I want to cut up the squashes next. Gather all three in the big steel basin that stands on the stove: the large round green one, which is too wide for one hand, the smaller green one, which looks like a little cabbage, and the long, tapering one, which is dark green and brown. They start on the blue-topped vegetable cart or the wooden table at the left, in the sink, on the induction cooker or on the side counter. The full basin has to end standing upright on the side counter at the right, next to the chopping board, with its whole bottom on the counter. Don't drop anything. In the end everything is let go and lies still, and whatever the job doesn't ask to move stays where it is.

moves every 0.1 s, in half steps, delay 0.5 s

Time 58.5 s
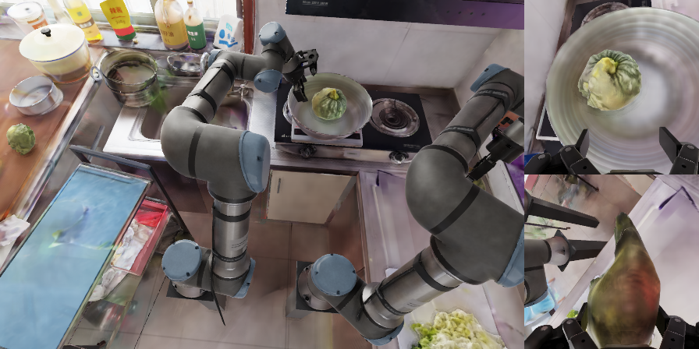C559 R659687355462587470569548553078 L547692459548586516499519402087

R471504563495528478490
R468502571495532476490
R462502578496536474490
R459502583496540472490
R453500588496544470490
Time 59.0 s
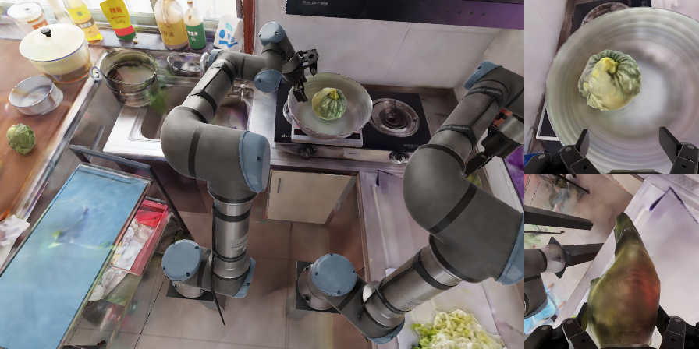C559 R658687359465589471576545547078 L547692459548586516499519402087

R449500591498548471490
R443500596498550471490
R437498598500552471490
R432498600502554472490
R426496600504556472490
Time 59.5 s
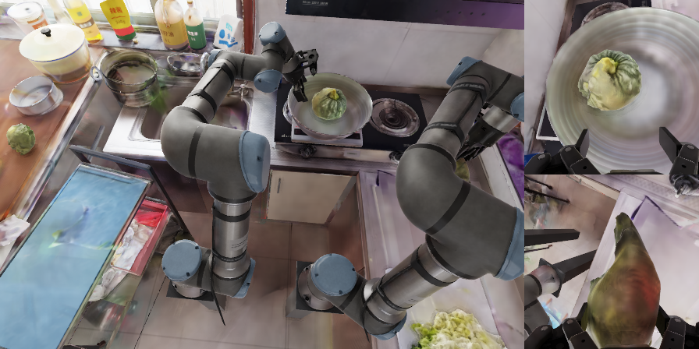C559 R653687370472592474588535531078 L547692459548586516499519402087

R422494601508560475490
R415492602509560477490
R412492601511562478490
R408490598513562480490
R403488595512564482490
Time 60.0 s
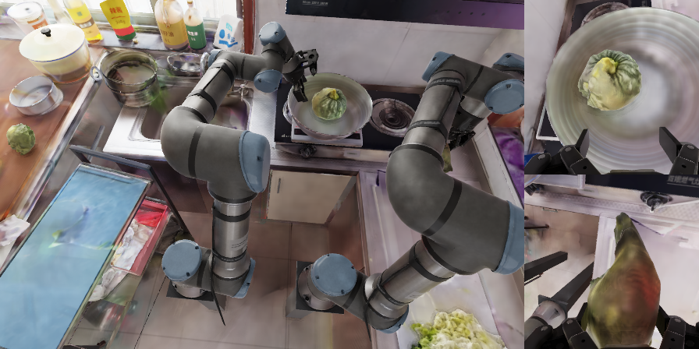C559 R644687385481596480598521506078 L547692459548586516499519402087

R399488592513564487490
R396486589515564489490
R395486585516562491490
R394484581518562494490
R393484576517560498490
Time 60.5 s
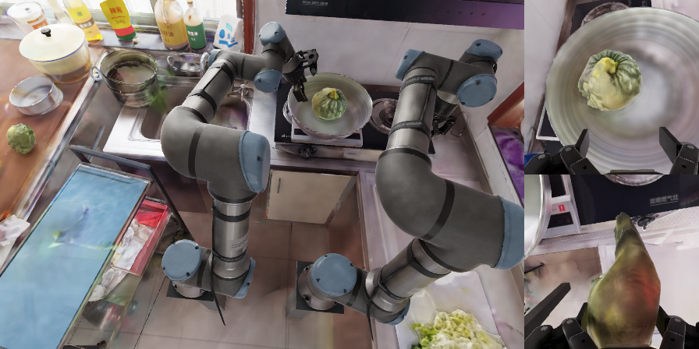C559 R632686400488599490597509476078 L547692459548586516499519402087

R392482570516558500490
R393482566516558502490
R394482560516554504490
R397482555515552505490
R401482549515550507490
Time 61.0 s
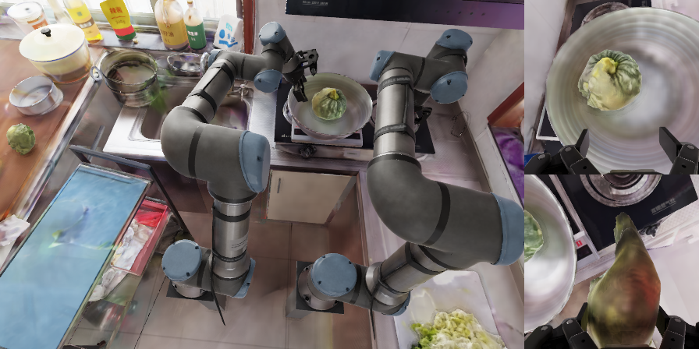C559 R616684413493600501584507446078 L547692459548586516499519402087

R406482542514546509490
R412484537514544509490
R417484532512540509490
R424486528510536508490
R431488523510532508490
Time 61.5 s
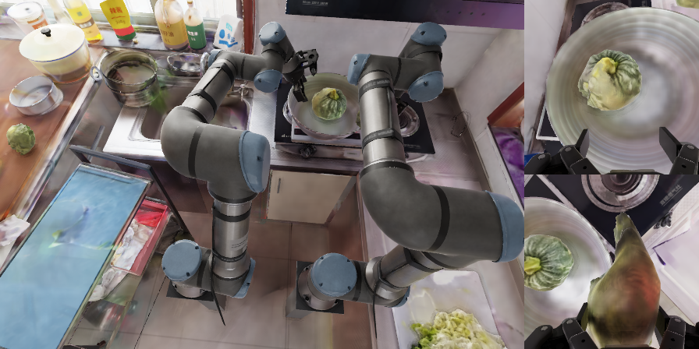C559 R601681423494599511564513425078 L547692459548586516499519402087

R440488519508526508490
R451490518506522508490
R462492514505518507490
R473496510503512505490
R482498506503508503490
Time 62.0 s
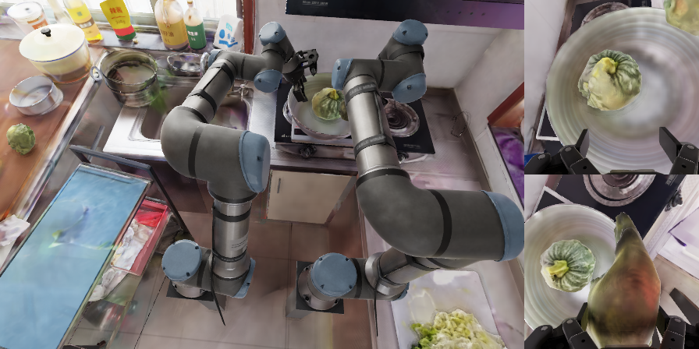C559 R588678428492598519545521413078 L547692459548586516499519402087

R489500504
R494500501
hold
hold
hold
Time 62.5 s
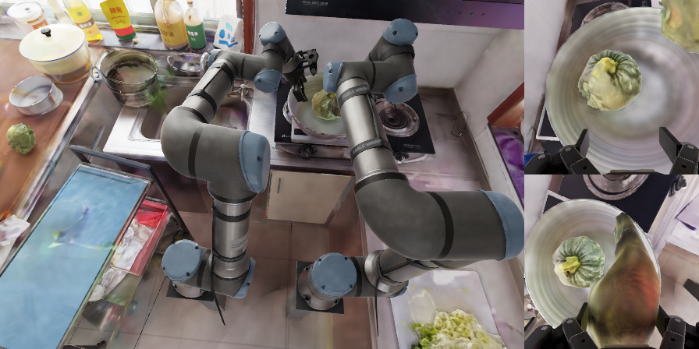C559 R581677431491597524534525410078 L547692459548586516499519402087

hold
hold
R501512504
R502522509
R501534513
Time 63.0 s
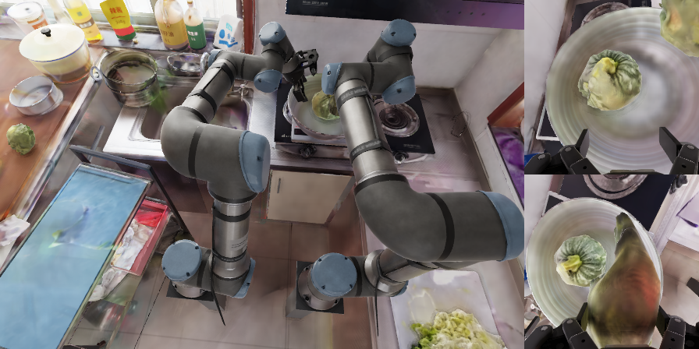C559 R580677431491597525533526409078 L547692459548586516499519402087

R503542515
R503544515
R503546515
R503548513
R501550513
R502552511
R502552511
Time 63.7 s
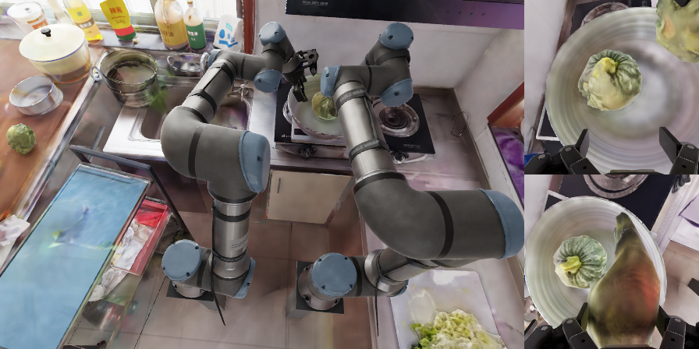C559 R579680432491596525533526409078 L547692459548586516499519402087

R502552511
R502552511
R502550511
R502550509
R503550507
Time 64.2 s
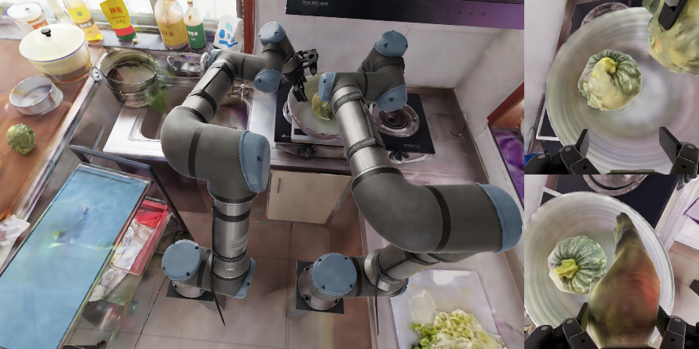C559 R580686434491596525533526409078 L547692459548586516499519402087

R501552504
R502552502
R502552500
R502552500
R502542500
